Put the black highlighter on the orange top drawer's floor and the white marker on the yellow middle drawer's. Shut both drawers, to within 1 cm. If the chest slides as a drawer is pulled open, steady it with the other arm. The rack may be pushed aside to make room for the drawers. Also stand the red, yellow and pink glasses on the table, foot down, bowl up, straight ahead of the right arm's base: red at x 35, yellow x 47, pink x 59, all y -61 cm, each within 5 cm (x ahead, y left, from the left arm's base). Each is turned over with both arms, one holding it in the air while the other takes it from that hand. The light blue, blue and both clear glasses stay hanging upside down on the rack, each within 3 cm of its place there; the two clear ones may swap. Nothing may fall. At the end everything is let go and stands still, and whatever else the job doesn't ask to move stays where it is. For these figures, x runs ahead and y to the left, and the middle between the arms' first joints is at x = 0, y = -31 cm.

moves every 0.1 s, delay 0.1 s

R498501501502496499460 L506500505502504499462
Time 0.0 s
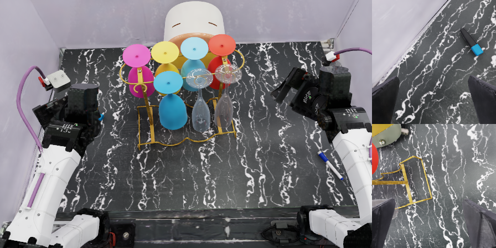C560 R565682379484556581587546485091 L406678364436546561574517565091

R495502502505492498460 L511500510505509498462
R492507501508485496460 L520504514508515496473
R487509501513478495488 L526504516511521496500
R487511501515475494492 L531504517514525495500
R487511501517474494500 L533503518515528495500
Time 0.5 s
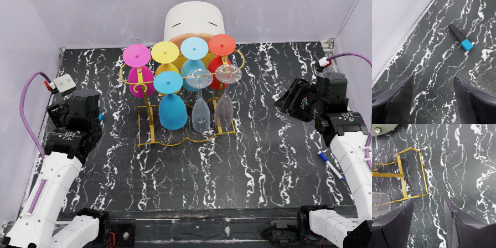C560 R563689377477557579589544495041 L411682366445547569582512556053

R486509502519472494500 L534504518516528495500
R485508502520470494500 L534503518516529496500
R485506502521469494500 L534502518516529496500
R483505502522469494500 L535500517516530496500
R483507502523468495500 L534498516517529496500
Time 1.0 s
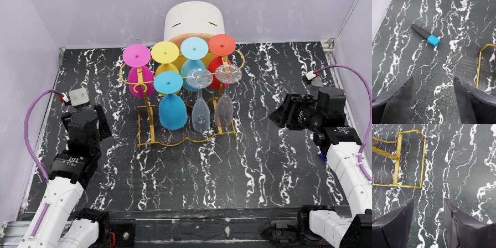C560 R561699375457549576589539524041 L422690368473542587596501529053

R482511502523468495500 L534497515517530496500
R483513501522468496500 L534495514517530497500
R483512500523468496500 L533494514518530498500
R483510500524468497500 L533493513519530499500
R484510499524468498500 L533492511519531499500
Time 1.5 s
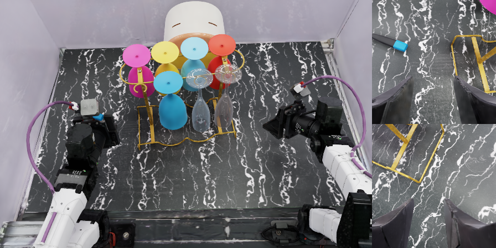C560 R556709374434539564575529559041 L433699370507533594600492495053

R484512498523469499500 L533491510519531500500
R485514496523469499500 L532491510519531501500
R485515494523469500500 L532496509518530503500
R485515493524469501500 L531500507516530504500
R485513492523470502500 L528500506515528505500
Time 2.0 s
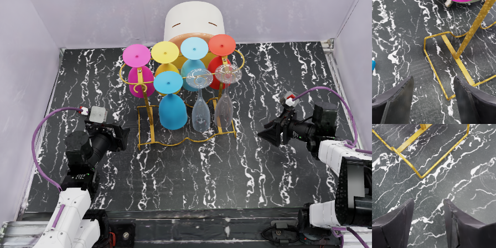C560 R553718374418531549555518581041 L442704372534524591594490467053

R486510491522473503500 L524497505514526506500
R488504492520477504500 L519494504514522506500
R492498496517482504500 L515493503512518506500
R494494500512487504500 L511495503510514505500
R496492502508491503500 L508497503508512505500
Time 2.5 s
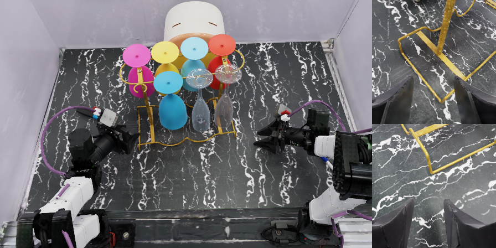C560 R549726371408524532533505594041 L450710373555523580583494445053

R497492502505493503500 L506497503507510504500
R497494500503494504500 L505496504507509504500
R497494501501495504500 L504494506506507504500
R497494501501496504500 L503493508506505503500
R498492502501497504500 L502491509506504503500
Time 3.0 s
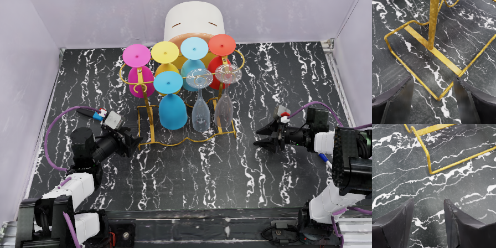C560 R549726371407523529530501595041 L452715372561526574578494438053

R498491502501497504500 L501488509507504502500
R498491502501497504500 L501484509508503502500
R498491502501497504500 L501483509508503502500
R498491502501497504500 L501482509508503502500
R498492501501497504500 L501482509508503502500
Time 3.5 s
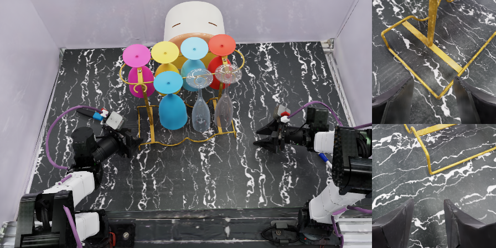C560 R549726372407522528529501596041 L452716372562528573577494437053

R498495499500498503500 L501485507507502501500
R498497498 L501491503505502501500
R499499498 L500496501
hold
hold
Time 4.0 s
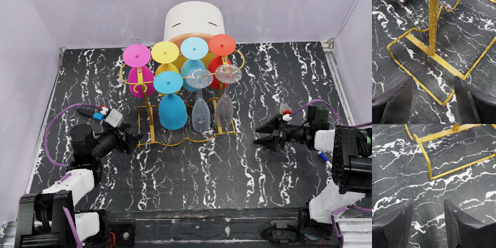C560 R548724372405519526527501596041 L453712374564524573575500434053

hold
hold
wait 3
R497499508503502499500 L501499506501497499500
R494498515505503499500 L502497513503495499500
R484501519506504499500 L508500521503494499500
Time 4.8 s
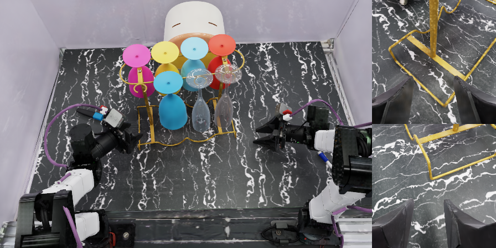C560 R548723373405519527527500596041 L452711374563523574576501435053

R476508518504504499500 L514503527502494499500
R471515513500504499500 L519504528501495498500
R474514512500505499500 L518502527501495498500
R479511511500506499500 L515501524501496498500
R487508509500506499500 L510499517500496498500
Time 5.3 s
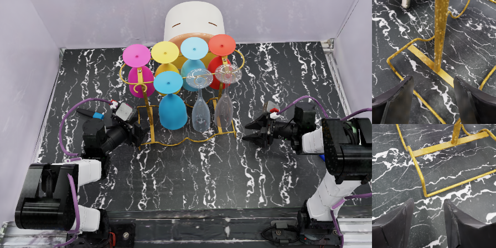C560 R539726377405517526526498597041 L458715382561523575577502436053

R489508506500505499500 L509499513500497498500
R492509504499504499500 L508500509499498498500
R491510502498503499500 L509503508
R492511500498503498500 L509504507498499498500
R492510501498503498500 L509504506
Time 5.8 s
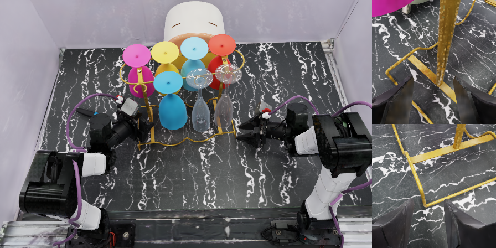C560 R535728378405518526526499597041 L461716387561523576578502437053

R493509501499503498500 L509503505498500499500
R494510500498502499500 L509502504
R496508500499503499500 L507502503
R498506501499503499500 L505503501497500499500
R498504501500503499500 L504504500497499499500
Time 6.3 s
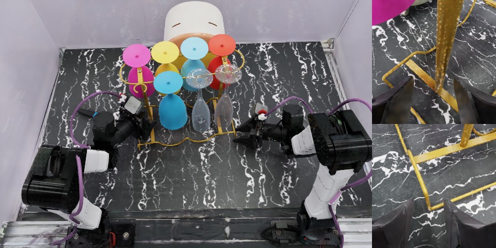C560 R532731377405519524525501597041 L462716388562523575577502436053

R499504501500503499500 L503503500497499499500
R499504501500503499500 L503504499497499499500
R499504501499503499500 L503504499497499499500
R499504501499503499460 L503504499497499499460
R499504500499503499460 L502504499497499499460
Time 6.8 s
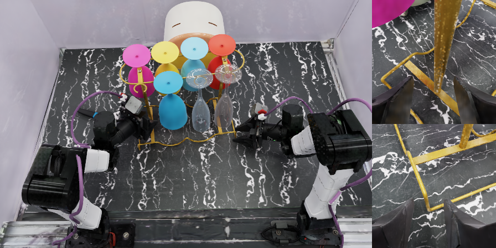C560 R532731377405519525525500597028 L463716388562523575577501436044

R500504499499502499473 L500504499498499499460
R501504500 L499503499498500500484
R502504499497502499500 L498503500499499500489
R502504499497502499500 L499503500499500500490
R501503499497501499496 L500503499499500500490
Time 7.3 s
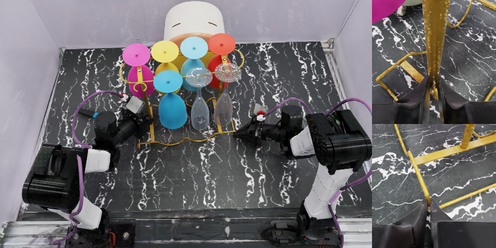C560 R532731377405519526526498597005 L464716388562523575577501436011

R501503499497501500496 L499503499
R501503499497501500496 L500503499
R501503499 L500503499
R501503499 L500503499
R501503498 L500502499
R501503499 L500502499
R501503499 L500502498
R501503499 L500502498
R501503498 L500502499
R501503498 L500502499
R500503498 L500502499
R500503498 L500502499
R500502498 L500502499
R503503499 L499502499499498500490
R505504499497499500496 L499502499499496500490
R509505501497498500496 L500502496499492500490
R512506503496497500496 L499502493499489500490
R517506508496496500496 L502502487498486499490
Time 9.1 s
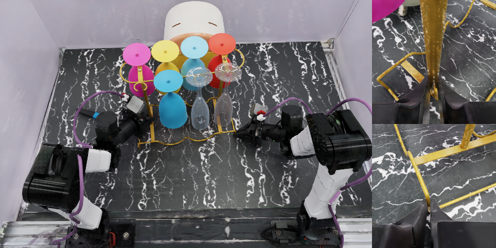C560 R532731378405519526526499597005 L464716388560523576578502438010

R520507511496496500496 L503503481498484499490
R522507516497497499495 L505503476498482498490
R524507519498498499495 L506504474498481498490
R525507524 L509504470498480498490
R525506527 L512504467498480498490
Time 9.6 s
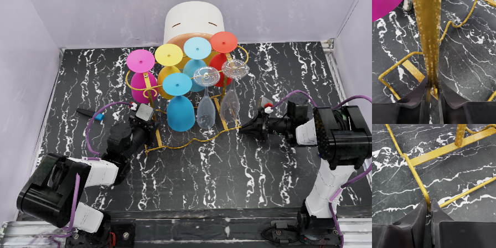C560 R538731382404517520521503598007 L469716382546524586588503452010

R524506529501500497494 L516504463498481498490
R522505530502500496494 L518503461499482498490
R516505524503500496493 L511503470499487498490
R514504523504500496493 L513504470499489498490
R511504522505500496493 L516503470499490499490
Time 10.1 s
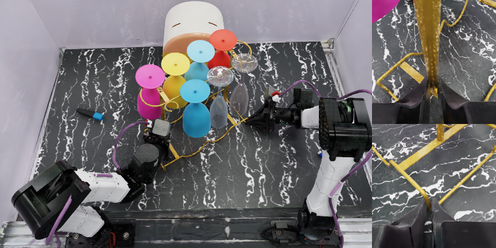C560 R543731390403517518519507598008 L477717371529523593595504470010

R511503523505501496493 L516503471499491499490
R511503525506501495493 L522504470499493499490
R509502525507501495492 L525505470499493500490
R508502525508501495492 L525505472499495500490
R506502524508501495492 L529505470499496500490
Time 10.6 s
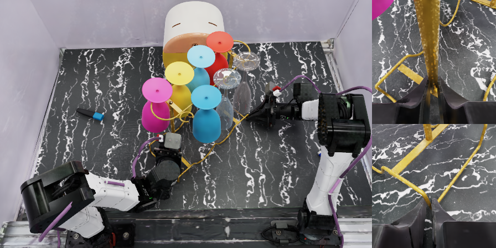C560 R544731395403516516517509598009 L484717361517522596598504482010

R502501522508500495492 L531506468499497501490
R502501521508500495492 L527506473
R499501520508500496492 L529506470498499502490
R498500518508500496492 L528507470498499502490
R498500516508500496492 L522506475498500502490
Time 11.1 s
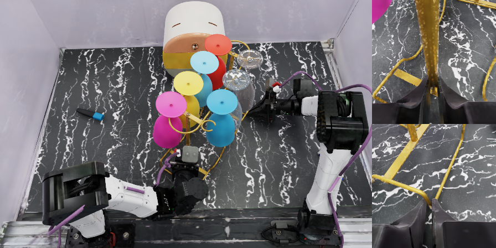C560 R545731399403517516518507598009 L495717352510521597599504489010

R495500515507499496493 L523506475498500502490
R493500513507499497493 L520505478497500502490
R493500512507499497493 L518505480497501502490
R493500510506499497493 L518504481497502501490
R492499508506498498493 L515504483497502501490
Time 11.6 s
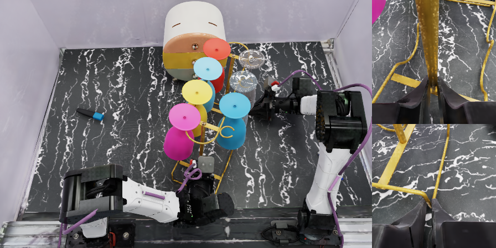C560 R545732401403518517518505598008 L503717345506520598600504493010

R492500508506498498493 L516503484497503501490
R492500508505498498493 L516503485497503501490
R492500507505498498493 L514502487497504500490
R492500506505498498493 L514502489497504500490
R493500506505498498493 L515501489497504500490
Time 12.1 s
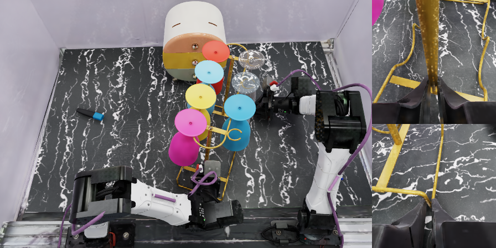C560 R544732401403518516518504598008 L507717342505520598600504494010

R493500506505498498493 L516501489497504499490
R493500505505498498493 L516500490497504499490
R493500505505498498493 L515500491497505499490
R493500505505498498493 L514500492497505499490
R494500504504498499493 L513500492497505498490
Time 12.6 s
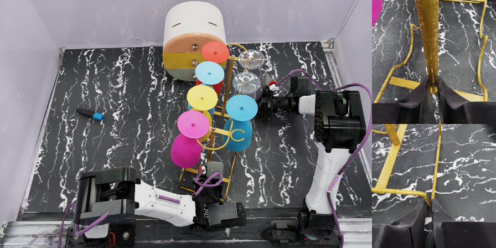C560 R543732402403519516517504598008 L508717341505520598600504494010

R496500503504499499533 L513500492497505498534
R499500501503499500533 L513500492497505499534
R500498500503499501529 L512500493497504499531
R504489501505499503500 L506497498
R505490502505499502500 L502495503
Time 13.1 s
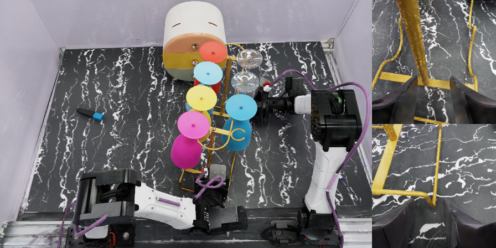C560 R541734402404522515517504598040 L511718338510524597599502489043

R505490502505499502500 L499496503
R503490502505499502500 L498497503
R502490501504499502500 L498497502
R502490501504499502500 L498497502
R502491501504499502500 L498498501
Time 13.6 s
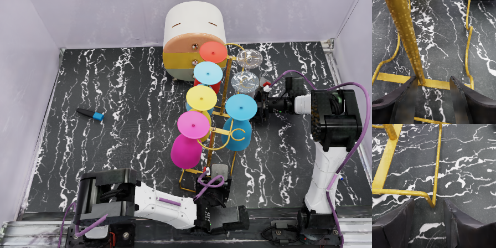C560 R541734402404522515517504599040 L512718338510524596599502489043

R500491500503499502500 L498498501
R498491499503498502500 L498498501
R498491499502498502500 L498498501
R498492500502499502500 L498498501
R498493501 L499498501
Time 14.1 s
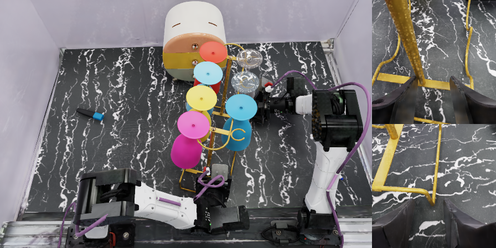C560 R542734402403521515516502599040 L512717338510524597599502489043

R499495501
R499497501
hold
hold
hold
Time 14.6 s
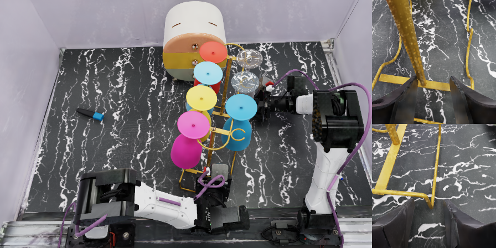C560 R541732402403519515516500599040 L512717339510523597599503490043

hold
hold
R508501494499499499500 L490501494500499501500
R515500488497499499500 L481500488499498503500
R528493489497502498500 L482493475498499503500
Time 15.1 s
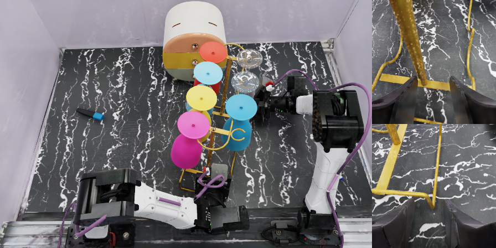C560 R542732401403520515516503599040 L511717338509524597599503490043

R538482496500506497500 L487485466497502502500
R533478501502505498500 L490486469498503501500
R530471501503511496540 L487483472495507501492
R527469500501516495540 L485479474492511499492
R524465490499521495540 L480468477487517496494
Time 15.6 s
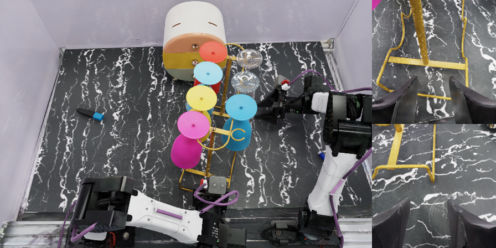C560 R554727399405522523524504597064 L510712327513526596599503485039

R523461489498525496514 L474461478484521495500
R522458490499528500509 L472464481482524497500
R520456491498530505500 L475471481481526499500
R518456490499529509500 L477477482483527500500
R517454491500528512500 L477478482484527499500
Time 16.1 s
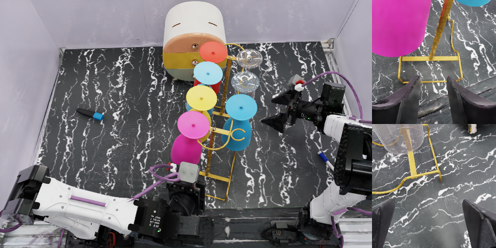C560 R559710388414521546548505588091 L499693322537537585593486466036

R517454491501527515500 L478474485486527496500
R516454491502527517500 L477471488488527494500
R516453492502527519500 L478470492491527491500
R515452493502527520500 L481469494494527488500
R514451494503525522500 L487468499498524485500
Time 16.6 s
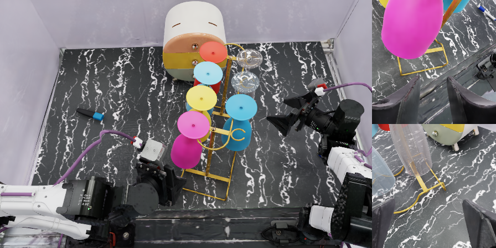C560 R561691378428503569568514571091 L486676322563539567578464449036

R513453493502524523500 L493467501502523481500
R513456494501524525500 L501467504507521478500
R514456495500524526500 L506469506511520477500
R513457496500524528500 L511468507516521477500
R512461497498523530500 L514465507521522477500
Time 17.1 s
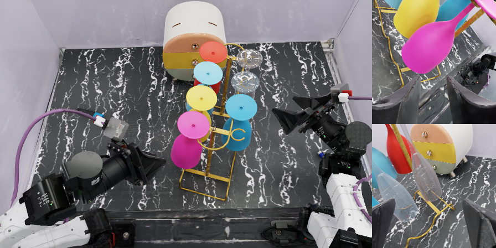C560 R562673371443484580576525560091 L477667330571524566567450445036

R511467499496521531500 L517465504526524480500
R513471501495521532500 L518465500531525483500
R513471503495520532500 L519466496535526488500
R512467503496520532500 L517468494537525492500
R513463503497520532500 L517471492539525496500
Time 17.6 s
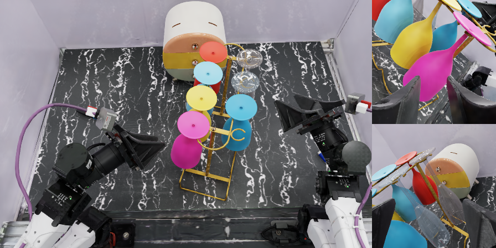C560 R558658363461465585571547552091 L478662338580498560552451430036

R515458502499521532500 L516477492539524500500
R516454500500521532500 L516483490539523503500
R516457500500520531500 L514486488538521504500
R519467504500519524500 L510488485532517503500
R521471505499519522500 L508491485530515503500
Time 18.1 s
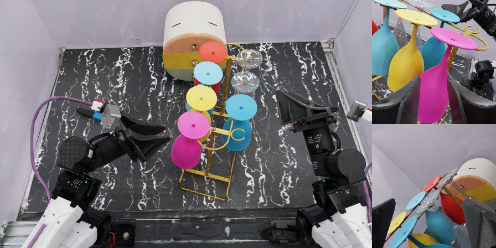C560 R553645359479456587554569548091 L483657340590482540536477410036

R522473506500518520500 L506494485527513504500
R518470504501516519500 L506497487525511504500
R515472502502514517500 L505501490520510505500
R512477503501511513500 L503503491515508504500
R509482503501509509500 L502505493511506503500
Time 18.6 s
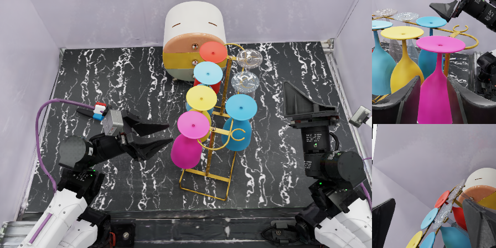C560 R554639358497454589544579543091 L485655339594478527527498404036

R505485504500507505500 L501505494508505502500
R501487504500505503500 L501506495507504502500
R499489504500504502500 L501508496506504502500
R498490505499504501500 L501509496505504503500
R500491505499504500500 L501508496505504503500
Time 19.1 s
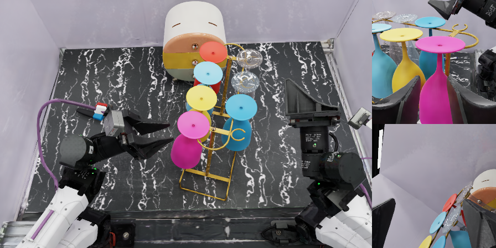C560 R553636357499453588539581544091 L485655339594478525526501404036

R502492506499505500500 L501507495505504502500
R504492506499506499500 L501507494505504502500
R504493507499506499500 L501506494505504502500
R504493507499506499500 L500506493505504502500
R504493507499506499500 L500505494504503502500
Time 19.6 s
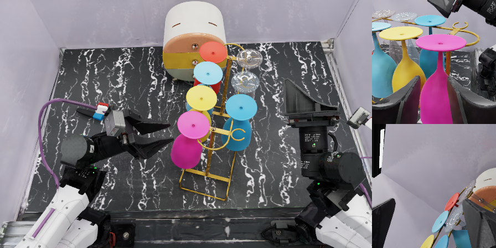C560 R553636357499453588538581544091 L485656339595478524525502403036

R504494506499505499500 L500504496503502501500
R503497503499504500500 L500501497
R503499501
hold
hold
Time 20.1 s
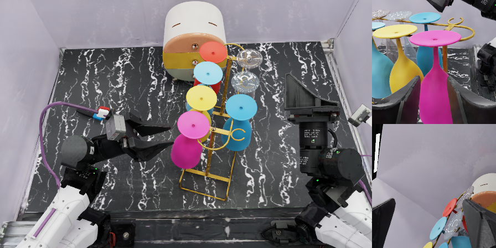C560 R554634358503454589541582541091 L485657338596479521523506403036

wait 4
L504502504498498501500
L507504508497496501500
L515504509496495502500
L521501509496495502500
L518499509497496502500
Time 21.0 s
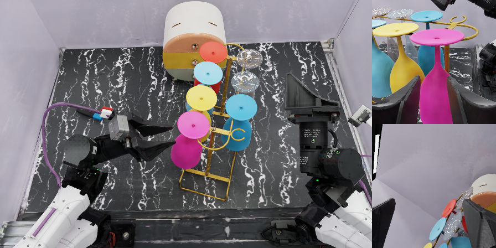C560 R554634358504454589541582541091 L487659339595480523524505403036

L516494510499496501500
L514491508500497500500
L515489505
L514487501
L511486501502499499500
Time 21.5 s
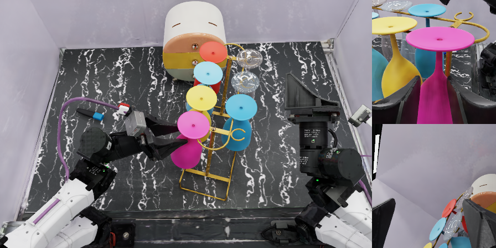C560 R554634358504454589541582541091 L494662341596484525525500403036

L510486501502500499500
L510485500
L509487500
L508488499502501499500
L507487498502502499500
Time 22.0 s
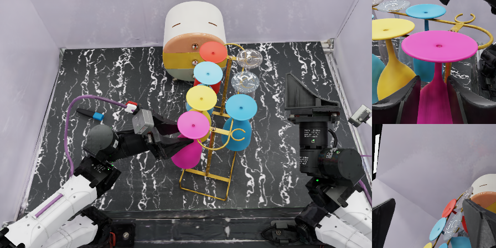C560 R554634358504454589541582541091 L497662341596485525525500403036

L506487499
L505487498
L503487497502502498500
L503487497502501498500
L503487497502501498500
L503487497502501498500
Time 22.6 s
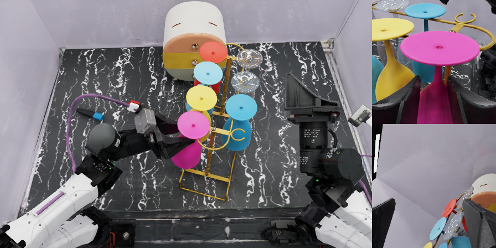C560 R554634358504454589541582541091 L498662341596486524524500403036

L502488498502501498486
L501491499501500499486
L501496500500500500489
hold
hold
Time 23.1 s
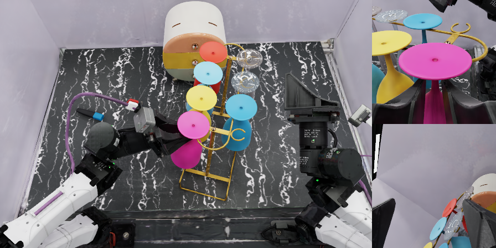C560 R554634358504454589540582541091 L499658341596483523523502403022

L500503501
L500503500500500500490
L500502500500500500490
L500502500500500500492
hold
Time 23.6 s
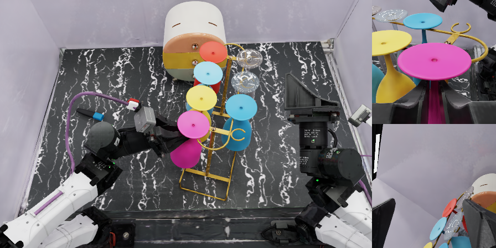C560 R554634358504454589540582541091 L499658341596484523523501403013

hold
hold
L500501500500500500488
L500502500500500500488
L500502500500500500489
L500501500500500500490
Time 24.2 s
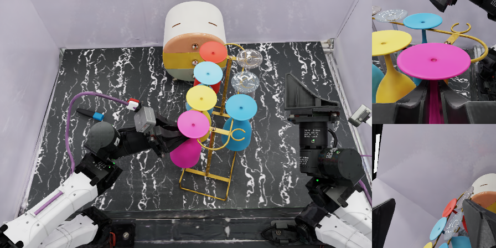C560 R554634358504454589540582541091 L499658341596484523523501403011

L500501500500500500490
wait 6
L499501501
L498501501
L497499501
L497497500499502501490
L494495500
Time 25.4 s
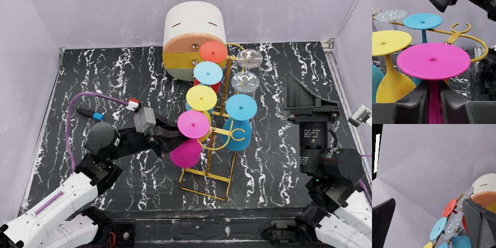C560 R554634358504454589540582541091 L499658341596483523523501403011

L492494501
L489492501
L488491501
L486490500497502501490
L485490498496502501490
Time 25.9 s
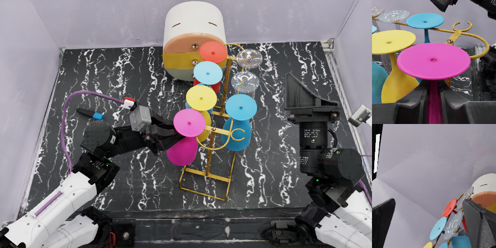C560 R554634358504454589540582541091 L496658342596484522523503403011

L480489498495501501490
L477488498493499501490
L470479503492494499490
L466470507491490497490
L464455512489487494490
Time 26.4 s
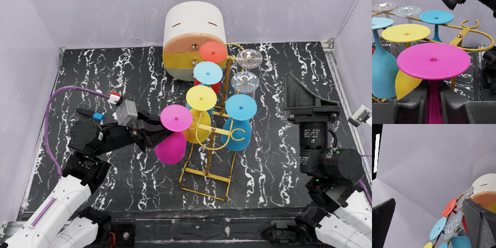C560 R554634358503454589541582541091 L488656345595485528529499404011

L465446514487486492490
L468442515483486491490
L470443516480485490490
L473447520476484488490
L475452524474483487490
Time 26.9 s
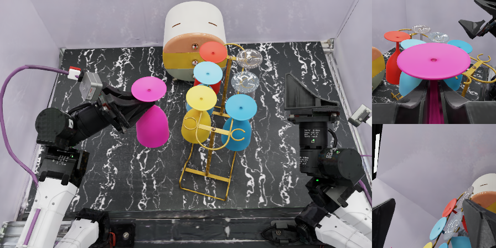C560 R554634358503454589541582541091 L475634351585480548546487412011

L482459527472485486490
L488461528472486486490
L497464528472487485490
L503466527472487484490
L514472526473490483490
